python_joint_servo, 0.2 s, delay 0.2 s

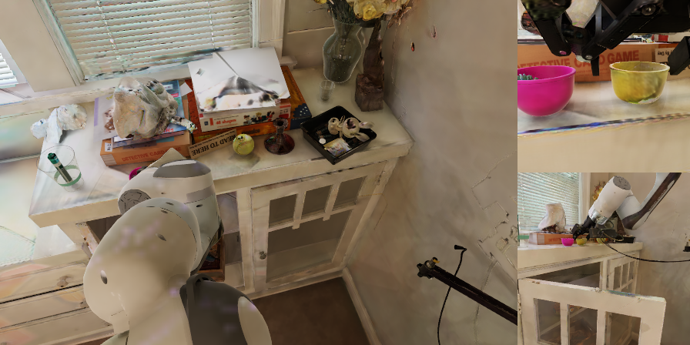R joints 28 34 -44 -103 -70 182 97, 787 -79 35, 73 -33 -60, -42 -91 0, 76. Camera 148 -3 747, 55 -30 -78, -48 -88 0
arm.servo_j([0.495, 0.597, -0.760, -1.801, -1.220, 3.177, 1.691])
arm.gripper.move(0.076)

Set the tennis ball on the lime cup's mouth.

arm.servo_j([0.482, 0.586, -0.744, -1.806, -1.215, 3.172, 1.681])
